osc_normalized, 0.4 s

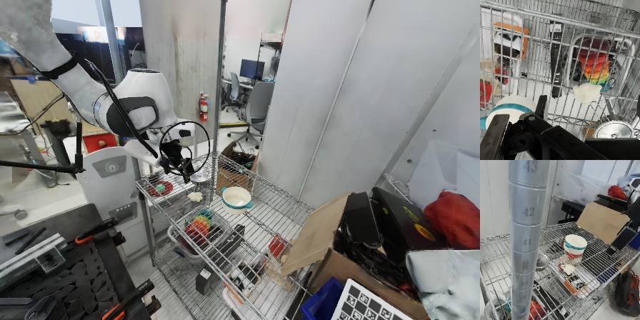R 557 91 196, 18 0 -98, -28 96 -5, 88. Camera 318 -395 587, 65 58 -49, 71 -69 12

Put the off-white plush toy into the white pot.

[0.153, 0.089, -0.232, 0.033, -0.033, 0.045, -1.00]
